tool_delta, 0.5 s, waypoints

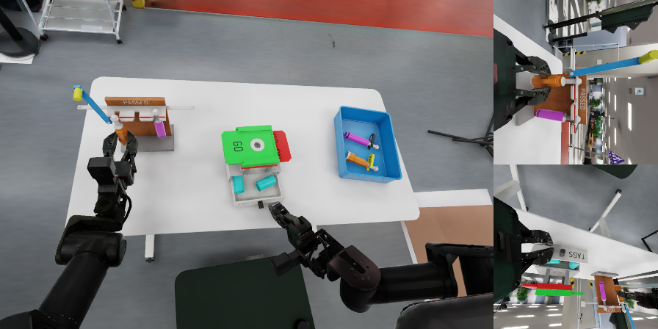R 214 820 217, -43 58 69, -31 -81 50, 5. L -256 733 395, -11 19 98, 99 0 11, 26. Camera 850, 15 91 40, 99 -16 0

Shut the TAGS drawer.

R481530535499499500501 L502501525500501499474
